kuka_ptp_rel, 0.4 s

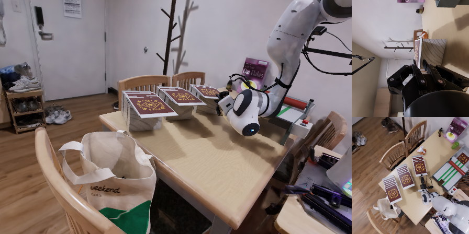R joints 10 36 2 -134 -132 96 83, 617 -65 135, 81 -58 0, 0 -1 -100, 28. Camera 152 821 439, 58 -70 -42, -71 -68 15

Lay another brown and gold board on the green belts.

PTP_REL {A1 0.09, A2 0.08, A3 -0.03, A4 0.09, A5 0.02, A6 0.00, A7 -0.13}
GRIP(0.0)
